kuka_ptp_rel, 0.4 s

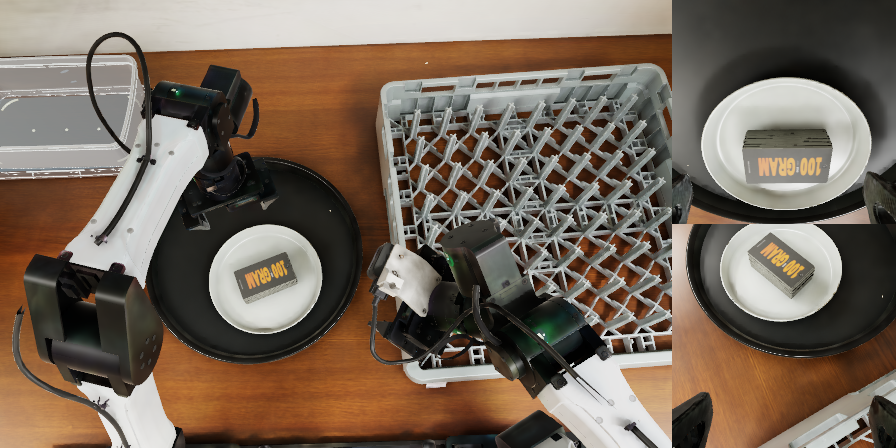R joints 27 56 47 -45 -23 -28, 201 -69 191, 30 60 -74, 89 -46 0, 78. L joints -14 114 102 -81 1 -36, 353 150 141, -6 -1 -100, 35 -94 -1, 85. Camera 23 -7 900, 37 1 -93, -3 -100 -2

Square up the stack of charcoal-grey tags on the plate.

R: GRIP(77.9)
L: PTP_REL {A1 -0.17, A2 0.32, A3 0.46, A4 -0.34, A5 -0.24, A6 -0.46}
L: GRIP(85.5)
